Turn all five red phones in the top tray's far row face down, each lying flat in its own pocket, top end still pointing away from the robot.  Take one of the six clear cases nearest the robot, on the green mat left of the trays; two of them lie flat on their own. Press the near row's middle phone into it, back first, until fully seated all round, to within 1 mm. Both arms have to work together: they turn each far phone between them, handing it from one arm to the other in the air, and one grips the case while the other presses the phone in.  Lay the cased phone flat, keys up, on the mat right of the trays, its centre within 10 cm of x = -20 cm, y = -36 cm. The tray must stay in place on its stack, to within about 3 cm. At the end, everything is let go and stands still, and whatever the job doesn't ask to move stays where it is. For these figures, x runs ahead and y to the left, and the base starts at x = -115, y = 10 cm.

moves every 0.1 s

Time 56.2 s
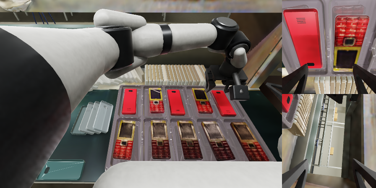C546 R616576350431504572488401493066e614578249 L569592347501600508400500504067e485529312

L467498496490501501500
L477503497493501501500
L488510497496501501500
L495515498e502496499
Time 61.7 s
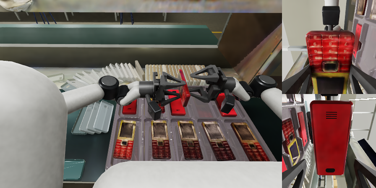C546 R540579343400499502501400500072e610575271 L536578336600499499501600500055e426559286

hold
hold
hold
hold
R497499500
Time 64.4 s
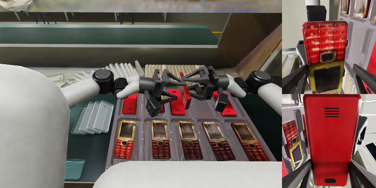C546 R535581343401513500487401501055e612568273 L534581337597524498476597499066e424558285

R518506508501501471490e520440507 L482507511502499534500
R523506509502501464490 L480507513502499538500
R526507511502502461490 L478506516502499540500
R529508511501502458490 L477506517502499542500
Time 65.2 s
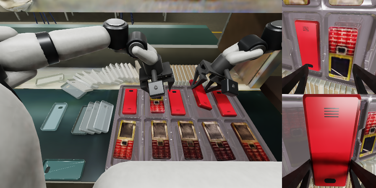C546 R554591348466594500406466501055e613530281 L518591345523597499403523500066e433529297

R519503510501501469490 L491500510501500524500
R516503509501501476490 L494503507501500516500
R511503506501501482490 L496506505501500511500
R508507504501501490490 L497511503501500505500e510492503
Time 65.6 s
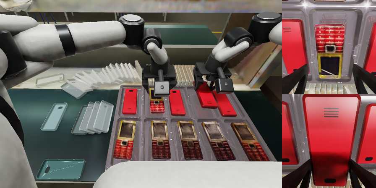C546 R559593350496600500400496500055e609526285 L516593345501600498400501501066e440527301

R505512503500501495490 L498514504e507493502
R505515502500501497490 L499510506
R503517500 L500506505
R503512500 L500503504
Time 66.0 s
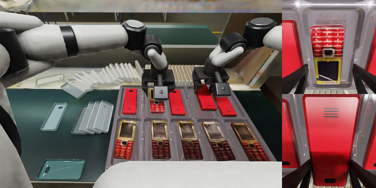C546 R560598350500600500400500500055e609528286 L515597346500600499400500501066e441526301

R501507500 L500501504
R501502501 L500500504
R501501502 L500500504e503494500
L499500504
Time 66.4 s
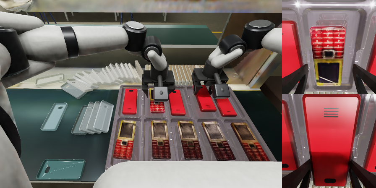C546 R560599350500600500400500500055e609529286 L515599346500600498400500501066e442526301

L499499504
L501496504
L500498502
hold
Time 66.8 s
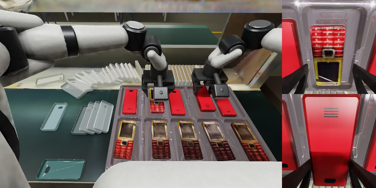C546 R560599351500600501400500501055e609529286 L515598346501600499400501500066e442525301

hold
hold
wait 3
L501503500
L502506499
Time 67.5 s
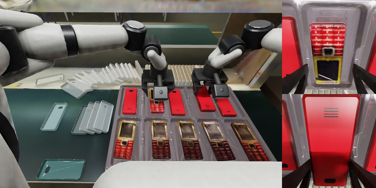C546 R560599351500600501400500501055e609529286 L515598347501600500400501500066e442525302

R500502501 L503512498
R501504502 L503515497499500500500
R500508504 L502518497
R499511504 L502518497
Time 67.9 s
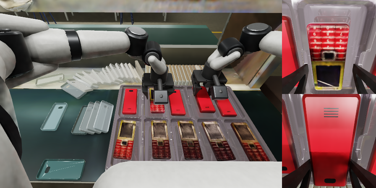C546 R561602351501600500400501501055e609531287 L516603347500600501400500500066e443527302

R499513502 L502515497
R499512501 L502512497
R499507502 L502509497
R499504502 L502507498
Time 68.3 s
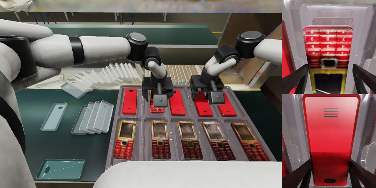C546 R561607351501600499400501501055e608534287 L516607347500600501400500500066e443529303

R499500503501501501514 L502505498499500500478
R499499503501501501514 L501503497499500500478
R500499502500500500510 L501502497499500500490
R500498502 L501502497499500500490
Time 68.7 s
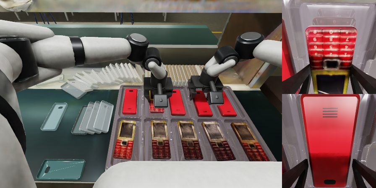C546 R560608351500600499400500502067e608534287 L516607348500600501400500499055e443530303

R500497502 L501502497499500500490
R500497501 L501502497
R500491501 L501496497
R500485500 L501489497
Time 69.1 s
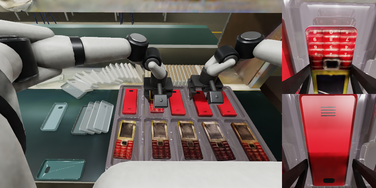C546 R560607351499600499400499502067e609534287 L516607347500600500400500499055e443529303

R498474500501500505500 L501477498500500496490
R497466498501500510500 L502467497500500492490
R494467496501500518500 L502464501501500486490
R490471495501499524500 L504469499501500482490
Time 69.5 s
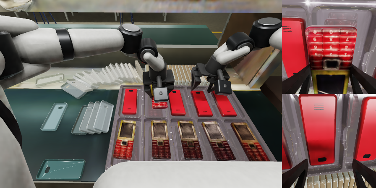C546 R557594352480598502402480502067e611530284 L518597346514599500401514499055e438527299

R487482491500499531506 L505480494500500477490
R486491488498499535506 L507484493500501473490
R486495486498499538500 L506489492499501470490
R485494486498500540500 L505490492499500469490
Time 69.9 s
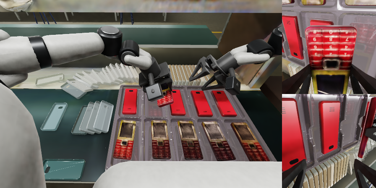C546 R550585350433574504426433500072e616538278 L523590344552585500415552500055e429530293

R484495484498499540500 L507488491499500467490
R484496484498498539500 L508487489499501465490
R484496485498498537500 L507487489500501466490
R482495487498498535500 L507489489499500467490
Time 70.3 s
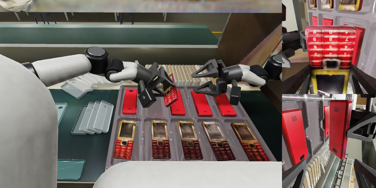C546 R545581346404529503471404500072e616557274 L527584341587550500450587500055e423541287

R485495489498499528500e488543493 L507489489499501469490
R488494492499499523500e487536494 L507490489499501471490
R488495495500499513500 L506490491499501476490
R486496497500499508500 L507489491500502479490
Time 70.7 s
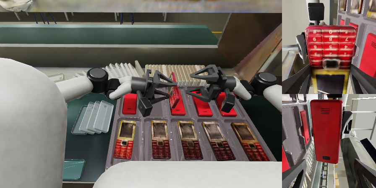C546 R540579344400502502498400500072e612571272 L529581338599514500486599500055e422554284

R485498498500499503500 L506489494501502484490e505534493
R483499499 L504492496500501488490e505533492
R486500498e494509500 L503497494499501494490
R491500499e495509499 L502500494
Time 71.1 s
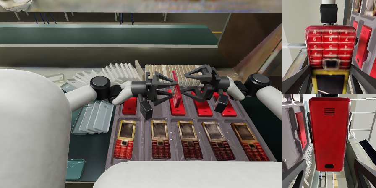C546 R535579344400500502500400500072e610573272 L530579337600501500499600499055e424564282

R496500499 L501497497e502510497
R498500498 L501496498e502509497
R499500498 L502498497
R499500498 L501499496
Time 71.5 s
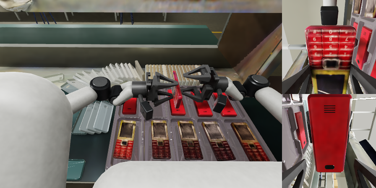C546 R535579344400500502500400501072e610574272 L530579336600500499499600500055e424566281

R499499498 L500496500
L499497501
L500498500
hold
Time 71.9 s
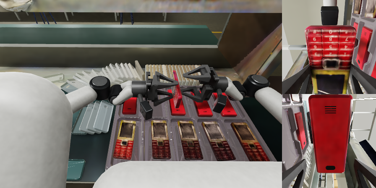C546 R534579343400500502500400501072e609574272 L530579336600501499499600500055e424566281

hold
B498503500
B495507500
B492511500
B490514500
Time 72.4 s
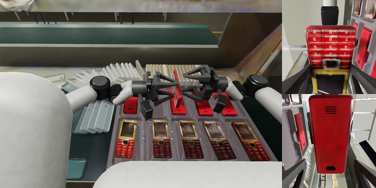C546 R533580339400500501500400500072e608576268 L529580332600501499499600501055e423567277

B489515500
B489516500
B489516500
B489516500
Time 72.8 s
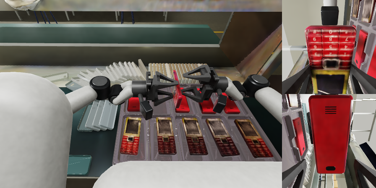C546 R536579342400500502500400500072e612575271 L532579335600501498499600500055e426566281

B489516500
B488516500
B488516500
B488516500
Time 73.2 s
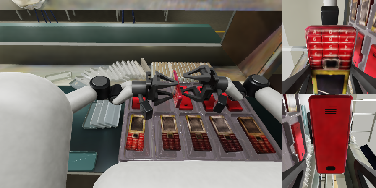C546 R536580339400500502500400500072e611576268 L531580332600501499499600500055e426568277

B489515500
B489515500
B489515500
B489516500
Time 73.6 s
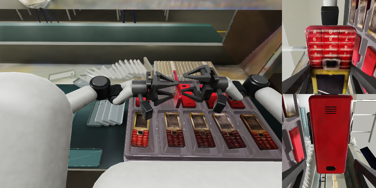C546 R533580343400500502500400500072e609576272 L529580336600501499499600500055e423567281

B491512500
B494508500
B497504500
hold
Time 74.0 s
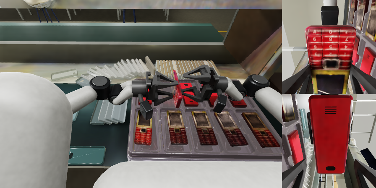C545 R535583339400500500500400500072e612579269 L531583332600501501499600500055e426570274

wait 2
R497500500
R493499500
R488499499501501501500
R484498499 Le503514494
R486500499 Le504517493
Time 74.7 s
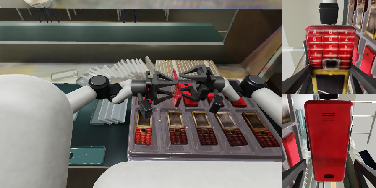C545 R531582338400499500501400499072e611580268 L531582332600501501499600501055e426572274

R489501500 L502501498
R494501501500501500472 L501501498
R497501501500501500472 L499498502
R499499502500501501485 L499500502
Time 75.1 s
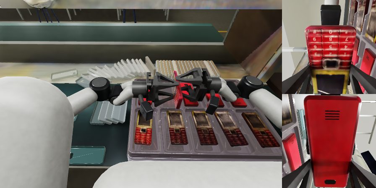C545 R529583337400500500500400499055e611581268 L531583331600500500500600500055e427574273

R499498501500501501490 L499499502
R499499501500501501490
R499499501500501501490
L500499500500500500514
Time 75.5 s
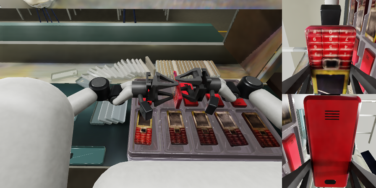C545 R529583338400500501500400499055e610581268 L531583331600500500500600500056e427574273

L500499500500500500512
L500499500500500500509
R500498501
R500498501
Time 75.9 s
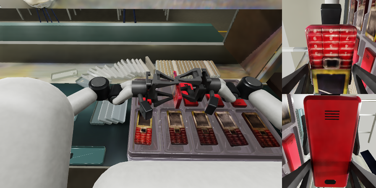C545 R529583338400499501501400499055e610581268 L531582331600501500499600500066e427574272

hold
R500499501500500499490 L496501498498499501500
R500500501500500498490 L491502496496498501500
R500502504500500491490 L479507493491496504500e482487483
R500504506500500485490 L469511491486494506500e475476477
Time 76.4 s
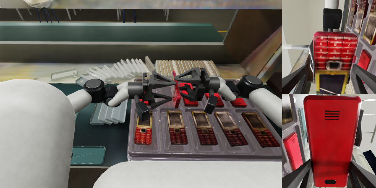C545 R528584339400505501495400500055e612577269 L527582329600502503498600492066e423569269

R501506511500500476490 L458515487481491509500
R501507513500500471490 L450517484478490511500
R503508517500500465490 L441520479474489513500
R505509521500501461490 L435522478472487514500
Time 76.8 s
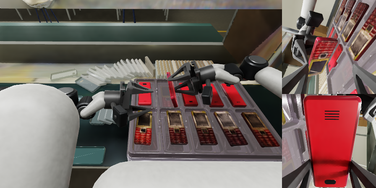C545 R527589343412547500453412500055e614561277 L507588321598517513489590458066e413547258

R505508522500500458490 L429521476470486515500
R505505523501500458490 L426519475469486515500
R502503523501500460490 L425517474470487516500
R500503521501500461490 L425518475470486516500
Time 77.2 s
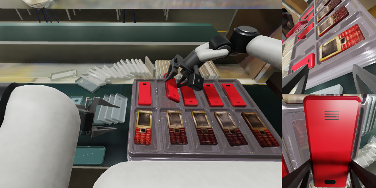C545 R529594351453589500411453501055e607544288 L480597310589542517487560421066e414520249

R500504518500499465490 L426517476470486515500
R499503515500499469490 L431515475471487514500
R500503512500500476490 L437515476474489513513e512477493
R499503509500500481490e473479515 L443514477476490511513e509485495
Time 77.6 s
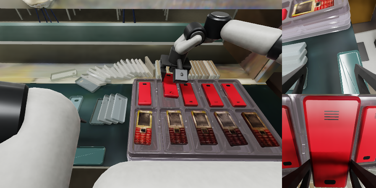C545 R528597356491600500400491500055e595538298 L455603299578562509495521402074e420507246

R501508505500500489490e481482509 L454509484482491509507
R502508504500500494490 L460506489486492508500
R502510503 L472511490489495506500
R504514503 L480514493492496505500
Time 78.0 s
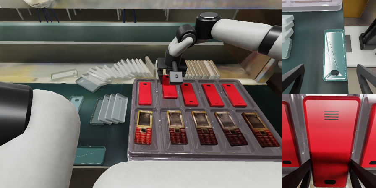C545 R528600358499600501400499499055e591535300 L442607295572569504502503400078e421505246

R502512500 L490517497496498502500
R503509499e498493500 L494520499
R503503500e497489499 L498519500
R504497503 L498515500
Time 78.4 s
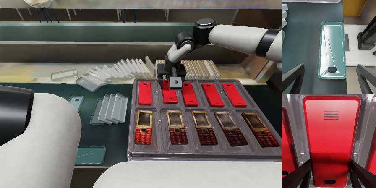C545 R529605356500600499400500499055e590534300 L441613294572569502503500400078e419509248

R501495504 L496508501
R502498502 L496503501
R502500501 L496501501
R502500501 L496501501
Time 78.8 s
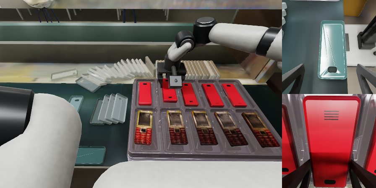C545 R529604357500600499400500499055e589534300 L441614294572569502503500400078e418510248

L496501501
L496501501
L496501501
L497500500
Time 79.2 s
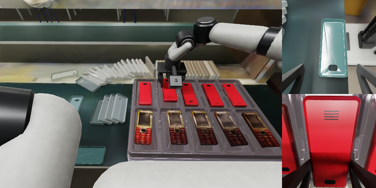C545 R529604357500600499400500500055e589534300 L440615294572570503504500400078e418510248

L499500500
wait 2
L500503498
L501506496500501500500
R500501501 L502511496500502500500
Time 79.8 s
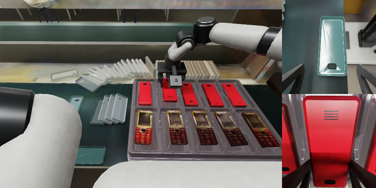C545 R529604357500600499400500500055e589534300 L440616293571570502503501400078e418511248

R500504502 L503515496
R500509501 L502519498
R499513500500499501490 L501520500
R499516499 L501518501
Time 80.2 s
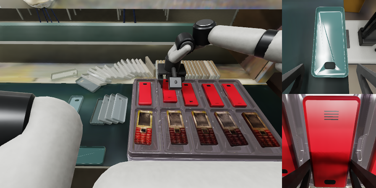C545 R530607358500600500400500500055e589535300 L440624292571570502502500400078e415517249

R499516499 L502515501
R498511499 L502508501
R498508498 L502503501
R498504499500499500514 L500501501501501500472
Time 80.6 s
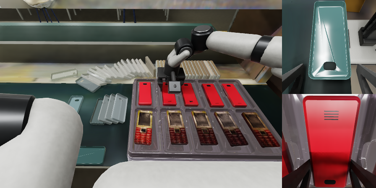C545 R530611358500600500400500500056e589538301 L440627292571570502502500400071e414520250

R499502499500499500514 L500500501501501500472
R499501499500499500510 L501499501500500500485
L501499501500500500491
L501499501500500500491
R499501499 L500499501500500500491
R499495499
R499488499
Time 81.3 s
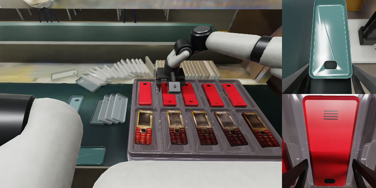C545 R529611358500600500400500500067e589537300 L440627292571571501501501400060e414520250

R504476493501500500500
R507467488503500500500
R518469476506500499500
R527479463507500498500
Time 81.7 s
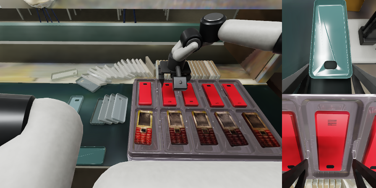C545 R531599351498600506400498498067e597529293 L440627292571571501501501400060e414520250

R532489451508500499500
R537494448510502498500
R538494446511502499500
R537493446511501499500
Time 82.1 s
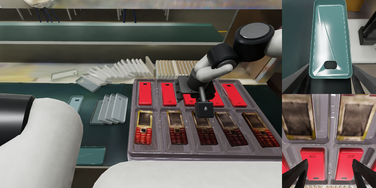C545 R544597329498598520400499497067e612518271 L440627292571571501501501400060e414520250

R534493452510501499500
R529494458509502500500
R521498472507502500500e499481450
R514503481504502500500e495487468
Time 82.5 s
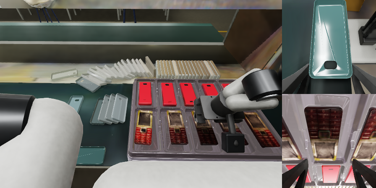C545 R553598312498596528400499497067e616510249 L440627292571571501501501400060e414520250

R507505497504501499500
R504510502
R500513499
R500511498
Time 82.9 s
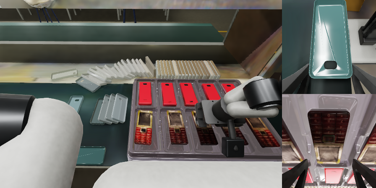C545 R555601313499595532400500497067e615510247 L440627292571571501501501400060e414520250

R500506499e496496503
R500503499e496495502
R500496503
R499496503
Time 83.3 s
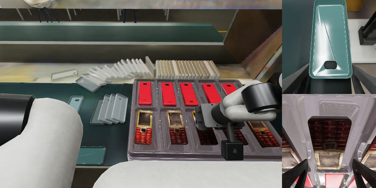C545 R555603312500595531400500497067e615509248 L440627292571571501501501400060e414520250

R500498501
R500498501
R500498501
hold
hold
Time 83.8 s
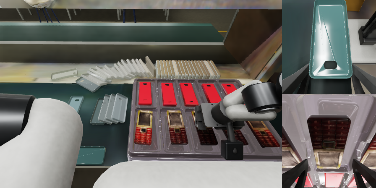C545 R555603312499595531400500498067e615509248 L440627292571571501501501400060e414520250

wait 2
R500501501
R500504501
R501508501500501500500
R500511499
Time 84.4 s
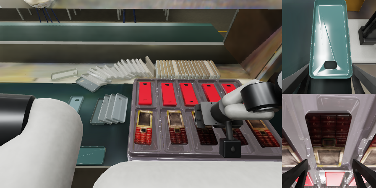C545 R555603314499595533400500499067e614510249 L440627292571571501501501400060e414520250

R500514498
R500516496e495498511
R500515496e495497511
R500508501
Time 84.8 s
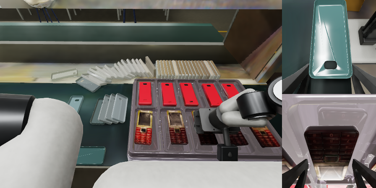C545 R555609312500595531400500500067e614510252 L440627292571571501501501400060e414520250

R498505501
R501506499
R500505498499500499477
R501504497499500499477
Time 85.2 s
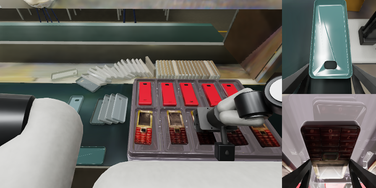C545 R555609314499595532400499499056e613510254 L440627292571571501501501400060e414520250

R501503497499500499489
R501503497499500500490
R501503496499500500490
R502503496499500499490
R501497496
R500491497
R495479499499497500490e494487491
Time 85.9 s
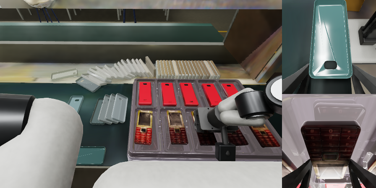C545 R555608313499595531400499499055e613509254 L440627292571571501501501400060e414520250

R488469499500493500490e492483490
R473469504502485500490
R460477502501480500490
R444486501501473501490
